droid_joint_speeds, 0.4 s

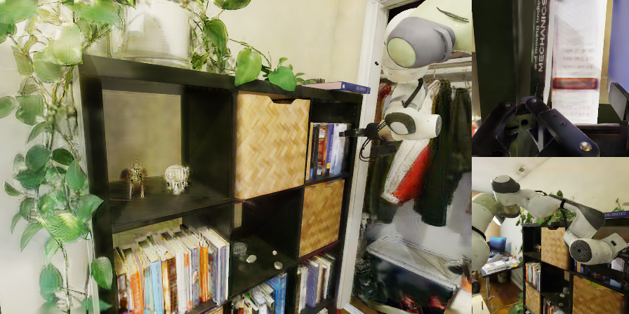R joints -143 -40 99 -130 146 114 -125, 611 -365 -183, 97 -15 -18, 15 99 0, 69. Camera 79 696 -103, 77 -61 -19, -62 -79 3

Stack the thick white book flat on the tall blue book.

[-0.04, -0.04, 0.04, 0.04, 0.02, 0.01, 0.02, 0.21]
